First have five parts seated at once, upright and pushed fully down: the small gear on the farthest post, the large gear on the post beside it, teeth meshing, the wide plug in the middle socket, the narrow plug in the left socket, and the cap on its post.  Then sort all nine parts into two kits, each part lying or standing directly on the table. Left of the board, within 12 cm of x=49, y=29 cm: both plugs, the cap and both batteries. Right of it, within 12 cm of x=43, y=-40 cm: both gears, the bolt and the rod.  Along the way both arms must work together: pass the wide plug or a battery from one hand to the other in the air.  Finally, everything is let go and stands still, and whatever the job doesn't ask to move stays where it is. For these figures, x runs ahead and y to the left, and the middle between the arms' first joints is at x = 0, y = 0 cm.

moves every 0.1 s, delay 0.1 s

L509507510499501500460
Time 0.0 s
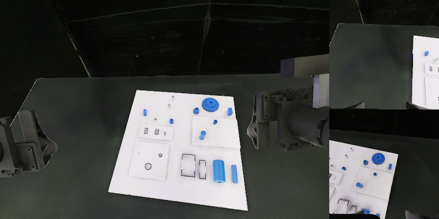C555 R556585294491572569599501511073 L434582286496569572600501504072

L518514519498501500460
L517515520498501500467
L519521524497500499488
L519522526497499499508
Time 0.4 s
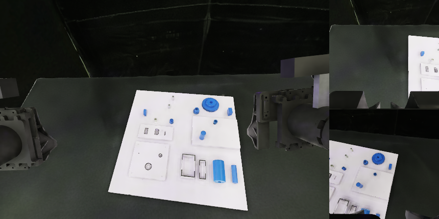C555 R556585294491572569599501511073 L439584290499570572600502500023

L524525531496499499500
L519520525497499499500
L518519525498498500500
L518519526498498500500
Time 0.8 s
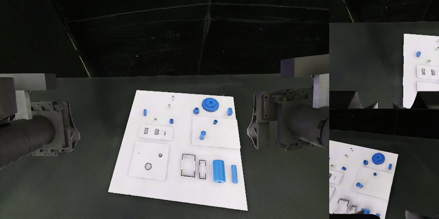C555 R556585294491572569599501511073 L446591297500572569600501498026

L525522532
L519520524497499499500
L518522523497498499500
L519522525497498499500
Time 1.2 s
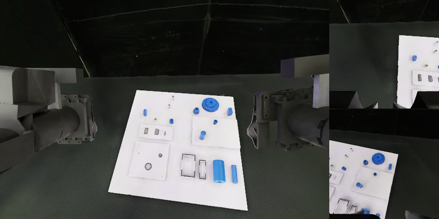C555 R556585294491572569599501511073 L453596304501574568600501497026

L525525531497499500500
L521523522497500500500
L520525521496500500500
L520525523496499500500
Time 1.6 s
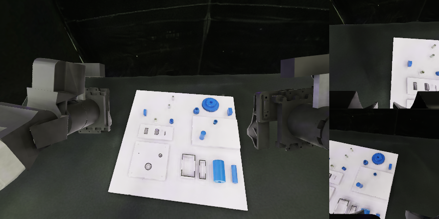C555 R556585294491572569599501511073 L459600312503575566600501495026

L525527530496499500500
L520526520496499500500
L520528518495499500500
L520528519495499500500
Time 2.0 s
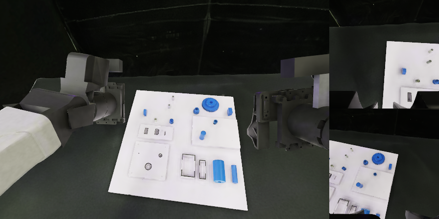C555 R556585294491572569599501511073 L466605320504576565600501494026

L521527523495499500500
L521531517494500500500
L517531512493500501500
L513528508493499501500
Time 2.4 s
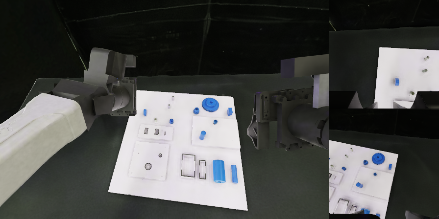C555 R556585294491572569599501511073 L473609328505575565600500492026

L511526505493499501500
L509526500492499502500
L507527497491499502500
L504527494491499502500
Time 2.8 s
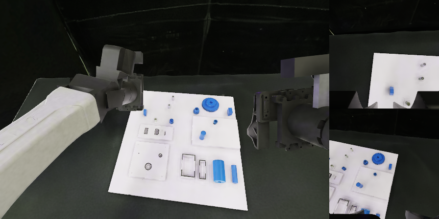C555 R556585294491572569599501511073 L477610333507575566600499492026

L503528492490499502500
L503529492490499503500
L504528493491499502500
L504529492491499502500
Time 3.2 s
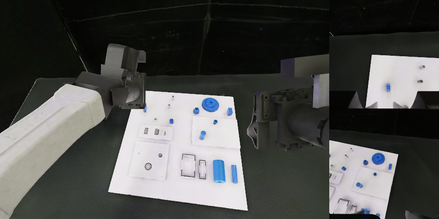C555 R556585294491572569599501511073 L478611335507575566600498492026

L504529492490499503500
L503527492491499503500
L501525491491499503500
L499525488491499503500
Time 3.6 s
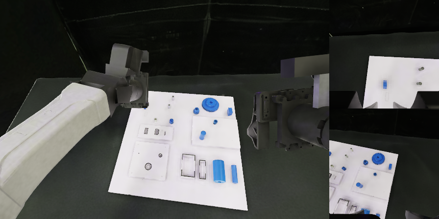C555 R556585294491572569599501511073 L480612336507575566600498491026

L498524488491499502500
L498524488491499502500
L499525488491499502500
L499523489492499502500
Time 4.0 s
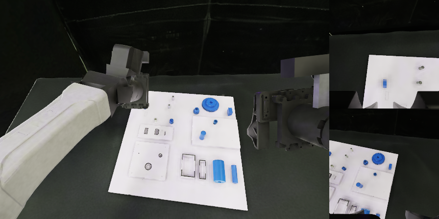C555 R556585294491572569599501511073 L480614336507576564600499491026

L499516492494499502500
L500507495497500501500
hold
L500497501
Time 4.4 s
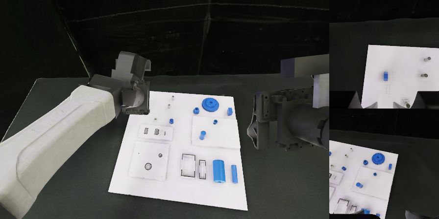C555 R556585294491572569599501511073 L479619333505581559600500492026

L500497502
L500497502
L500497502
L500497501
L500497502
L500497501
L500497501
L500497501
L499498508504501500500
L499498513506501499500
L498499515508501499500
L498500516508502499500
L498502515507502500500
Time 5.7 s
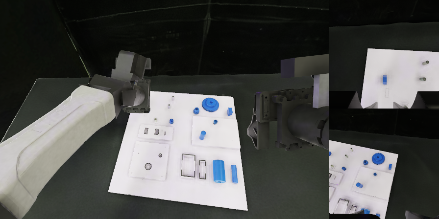C555 R556585294491572569599501511073 L480619335506579562600499492026

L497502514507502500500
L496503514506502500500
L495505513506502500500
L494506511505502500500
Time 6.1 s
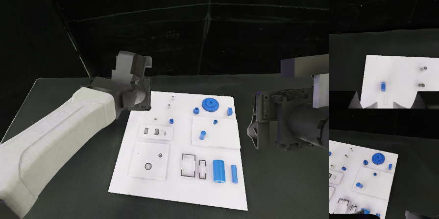C555 R556585294491572569599501511073 L481618338507575566600499490026

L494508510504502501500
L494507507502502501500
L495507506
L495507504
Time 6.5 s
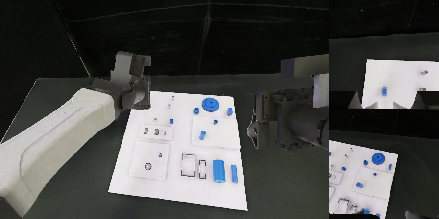C555 R556585294491572569599501511073 L481617340508573568599499490026

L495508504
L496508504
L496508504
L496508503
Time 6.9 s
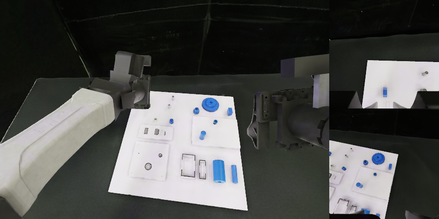C555 R556585294491572569599501511073 L480617340508572569599500489026

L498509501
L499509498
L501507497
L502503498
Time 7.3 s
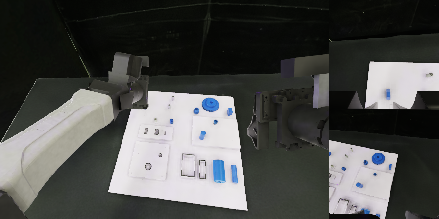C555 R556585294491572569599501511073 L479619341507572569599501489026

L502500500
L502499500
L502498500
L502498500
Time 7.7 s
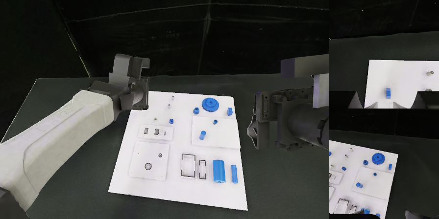C555 R556585294491572569599501511073 L479620341507572569599501489026

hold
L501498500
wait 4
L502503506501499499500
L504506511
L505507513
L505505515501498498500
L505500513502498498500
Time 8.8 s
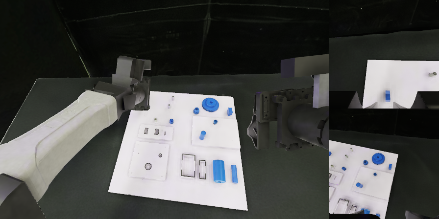C555 R556585294491572569599501511073 L479623343507573568599501489026

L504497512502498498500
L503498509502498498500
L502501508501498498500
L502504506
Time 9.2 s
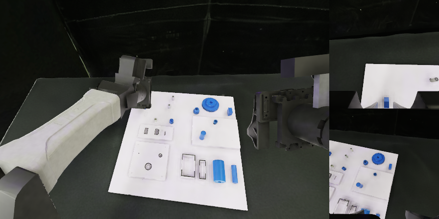C555 R556585294491572569599501511073 L480624345507573568599500489026

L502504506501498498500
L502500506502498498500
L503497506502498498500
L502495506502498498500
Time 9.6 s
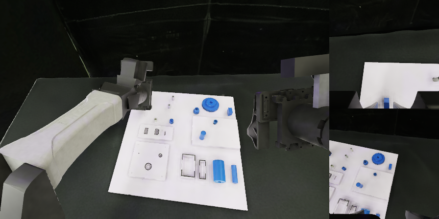C555 R556585294491572569599501511073 L480627345507573568599500489026

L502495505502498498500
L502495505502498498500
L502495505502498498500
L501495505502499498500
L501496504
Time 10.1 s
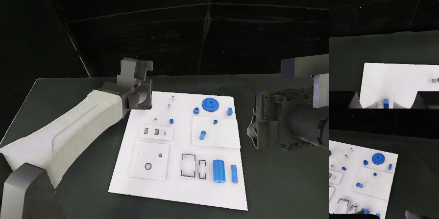C555 R556585294491572569599501511073 L481626346507573568600499490026

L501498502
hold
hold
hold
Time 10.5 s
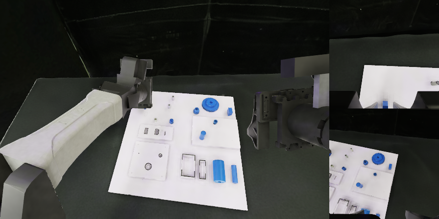C555 R556585294491572569599501511073 L481626347507572569600499491026

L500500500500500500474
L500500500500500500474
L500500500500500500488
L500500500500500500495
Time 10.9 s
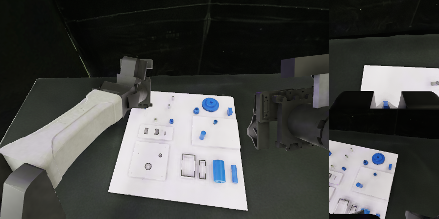C555 R556585295491572569599501511073 L481626347508572569600499491006

L500500500500500500495
L500500500500500500495
L500488499
L500475498
L501465490499500502495
L500462479496501504495
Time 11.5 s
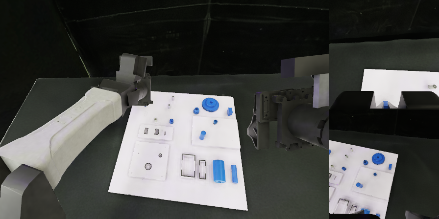C555 R556585295491572569599501511073 L482622348508570571600498491006

L499471460493501508495
L502471447492502511495
L502472450495502510495
L501478448495501512495
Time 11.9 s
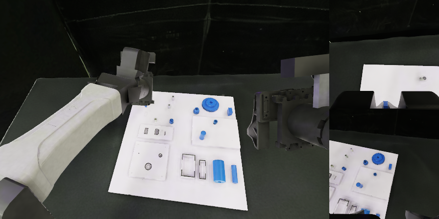C555 R556585295491572569599501511073 L484617342507573568599501488006

L495488449494500513495
L490496452493499514495
L489502457494500513495
L488503464495499511495
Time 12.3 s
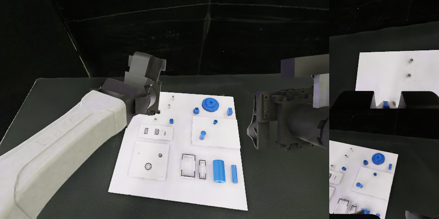C555 R556585295492572569599501511073 L487614331504575566599507486006

L488502470496499510495
L489499478498499508495
L490498482500499506495
L490497484500500505495
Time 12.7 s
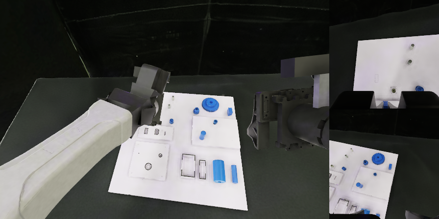C555 R556585295492572569599501511073 L487620324499579562598513485006

L491492489502500504495
L494488493503500503495
L495488495504500503495
L495488495504500503495
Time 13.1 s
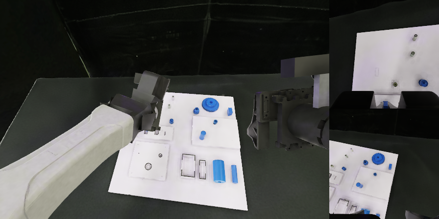C555 R556585295492572569599501511073 L485623322498580560598514485006

L495491495504500503495
L495491495504500503495
L495490495503500503495
L495490494503500503495
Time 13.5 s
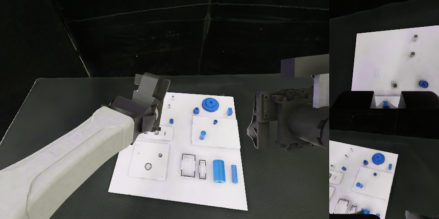C555 R556585295492572569599501511073 L486624322498579561598514485006

L494490494502500503495
L494490493502500503495
L494490493502500503495
L494490493502500503495
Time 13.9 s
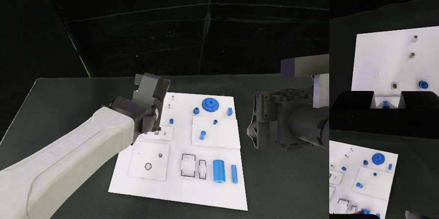C555 R556585295492572569599501511073 L486623322498579561598514485006

L495490494
L497490497
L498493499
L498497499
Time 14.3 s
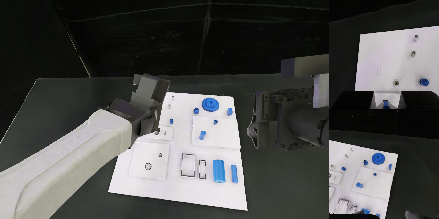C555 R556585295492572569599501511073 L485621321496578563598516486006

L498501498
L499503498
L500503498
L500501499
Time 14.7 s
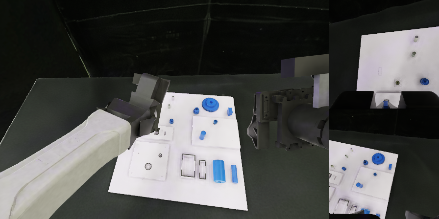C555 R556585295492572569599501511073 L484621321496577563597517486006

hold
L500503500
L500504500
L500506500
L500508500498500500495
L500510500
L501511500498500501495
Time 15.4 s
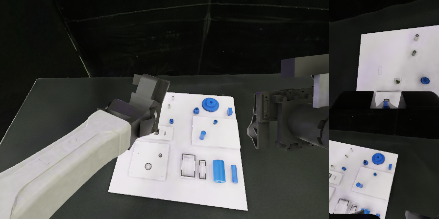C555 R556585295492572569599501511073 L484621321495578563597517485006

L501511500
L500511500
L500511500
L501511500
L500511500
L500511500
L500511500
L501510500
L501510500
L501507501
L500502501
hold
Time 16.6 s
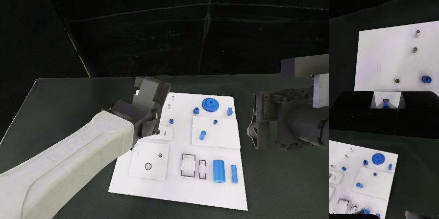C555 R556585295492572569599501511073 L484624320495579561597518485006

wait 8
L504500502500501497495
L509500503500502495495
L511499503500503495495
L512498503500503494495
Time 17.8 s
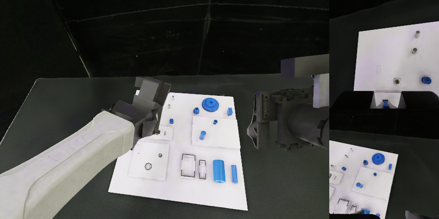C555 R556585295492572569599501511073 L484624321495579562597518485006

L511496503501503494495
L511494504501503494495
L508495505502502496495
L505495505502500497495
L505495505502500497495
L504496504
L504497503501500498495
L504498502
L503499500500501499495
L503499500
L503499500
L502499501
L502499501
L502499501
L502499500
L502499500
L502499501
L502499501
L502499501
L501499501
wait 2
L501499500501500496495
L500499500503500493495
L501500499504500491495
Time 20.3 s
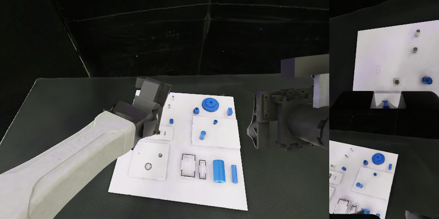C555 R556585295492572569599501511073 L484625321495579561597518485006

L500500499506500489495
L500501498506500487495
L500501498506500486495
L500500498506500486495
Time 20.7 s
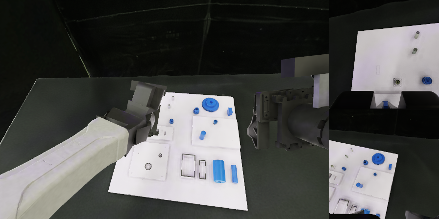C555 R556585295492572569599501511073 L484626321501576565598512485006

L500500497506500487495
L500500498504499490495
L500500498503499493495
L501500498502499495495
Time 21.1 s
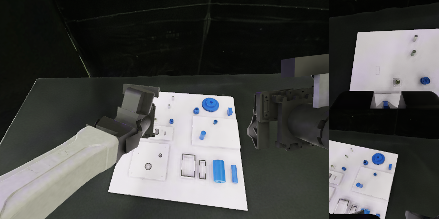C555 R556585295492572569599501511073 L484626321508573568599504485006

L500500497502499495495
L500500498501499496495
L501500498501499496495
L501500497501499496495
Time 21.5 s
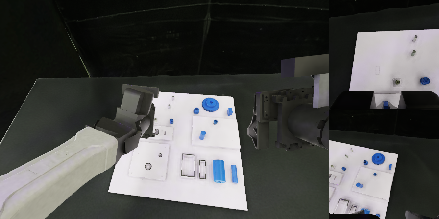C555 R556585295492572569599501511073 L484626321508573568599503485006

L501500497501499496495
L500500498501499496495
L500500498500499497495
L500500498500499497495
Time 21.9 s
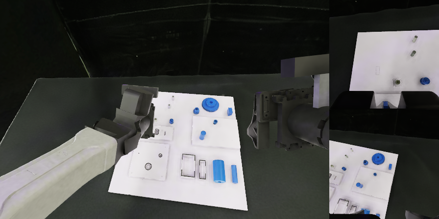C555 R556585295492572569599501511073 L484626321509572568599502485006

L500500497
L500500498
L500500498500500497526
L501500497500500497526
L500500497501499498523
L497500496
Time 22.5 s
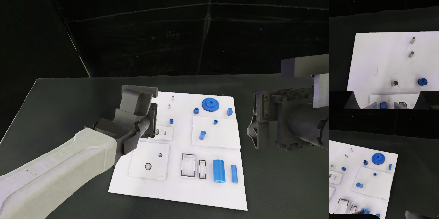C555 R556585295492572569599501511073 L485626321511572569599500484032

L496498498
L497494500
L497494500
L498494500
L498485500
L498476500
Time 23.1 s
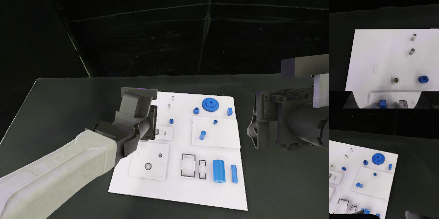C555 R556585295492572569599501511073 L485628320511572568599499485031

L498469500
L498466499
L501465500498501501500
L503466498497503502500
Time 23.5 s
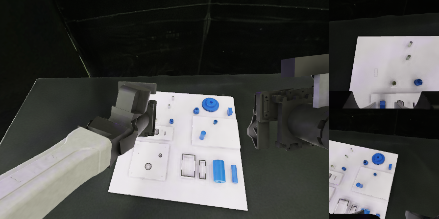C555 R556585295492572569599501511073 L485620321512571570599498485031

L509478498495506503500
L514491496493509504500
L523506497491514505500
L530520497489518506500
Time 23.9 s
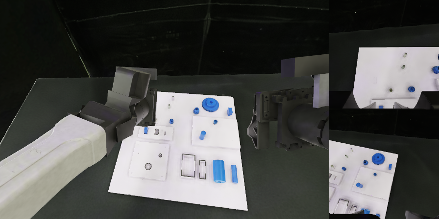C555 R556585295492572569599501511073 L487610324513569571599498483031

L529530495488518506500
L527537490486518507500
L522533490487516507500
L520526494489514506500
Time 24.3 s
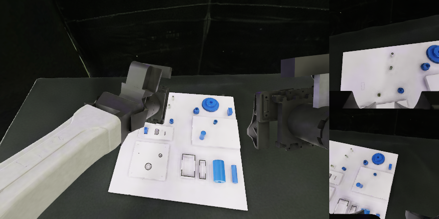C555 R556585295492572569599501511073 L494614325521573565596499471031

L519522494491513505500
L516521493492512505500
L514522492492511505500
L511522491492509505500
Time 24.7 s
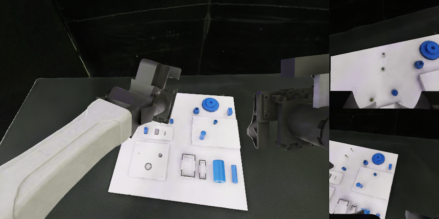C555 R556585295492572569599501511073 L499615326525575561593499463031

L511521492492509504500
L512521492492509504500
L511519493493508504500
L510520492493507504500
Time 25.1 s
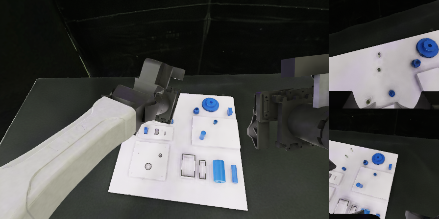C555 R556585295492572569599501511073 L501617326527576559591499460031

L510520492493507504500
L508519492493507504500
L507519492493506504500
L506518491494506504500
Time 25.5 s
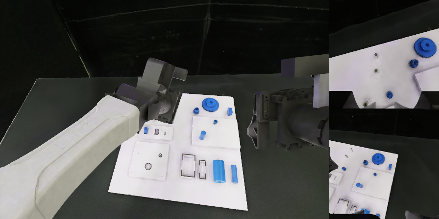C555 R556585295492572569599501511073 L502617326528577558591499458031

L505518492494505504500
L505518492494505504500
L505518492494505504500
L505516492495504503500
